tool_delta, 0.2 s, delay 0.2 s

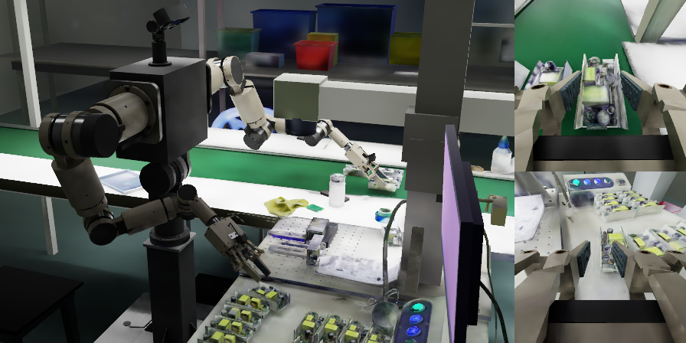R 10 791 1387, 66 50 -56, -64 0 -77, 30. L 482 817 2130, 72 65 -26, -34 0 -94, 49. Camera 833, 0 34 94, 100 0 0

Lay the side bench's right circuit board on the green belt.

R494500505500500500501 L496500503500500500457
